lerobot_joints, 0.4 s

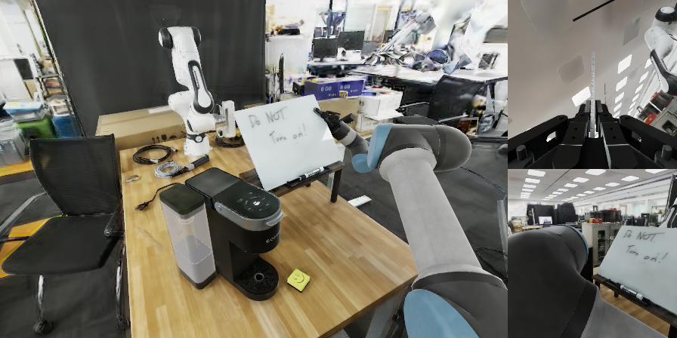R joints -230 -14 45 -130 39 -26, 778 -421 376, 53 58 62, 78 -6 -62, 5. Camera 156 415 682, 68 -54 -49, -63 -77 -3
{"j1.pos": -230.1, "j2.pos": -13.9, "j3.pos": 45.0, "j4.pos": -130.4, "j5.pos": 38.8, "j6.pos": -26.2, "grip.pos": 6}

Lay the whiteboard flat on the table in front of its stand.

{"j1.pos": -230.2, "j2.pos": -13.5, "j3.pos": 44.8, "j4.pos": -133.5, "j5.pos": 42.3, "j6.pos": -27.0, "grip.pos": 0}
